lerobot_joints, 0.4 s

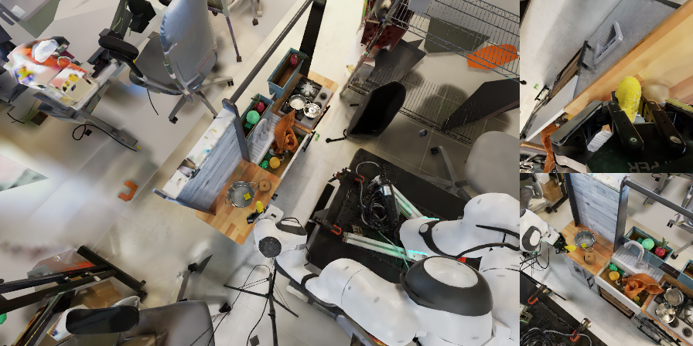R joints 65 64 -36 -103 22 158 70, 596 252 199, 27 -29 -92, 70 71 -1, 31. Camera 558 315 1152, 14 -22 -96, -85 -53 0
{"j1.pos": 64.8, "j2.pos": 63.5, "j3.pos": -36.4, "j4.pos": -102.9, "j5.pos": 21.9, "j6.pos": 158.4, "j7.pos": 70.4, "grip.pos": 35}

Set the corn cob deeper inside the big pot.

{"j1.pos": 65.0, "j2.pos": 63.0, "j3.pos": -36.4, "j4.pos": -103.6, "j5.pos": 21.8, "j6.pos": 159.4, "j7.pos": 70.5, "grip.pos": 0}
